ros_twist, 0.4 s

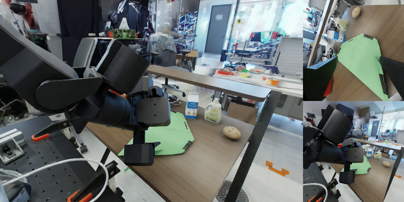R 492 -119 100, 82 3 -58, -48 -51 -71, 86. Camera 253 -336 311, 65 64 -41, 71 -71 2

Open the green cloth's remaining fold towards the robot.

twist: {linear: {x: 0.033, y: -0.032, z: -0.036}, angular: {x: -0.04, y: 0.00, z: 0.07}}
gripper: {position: 0.086}
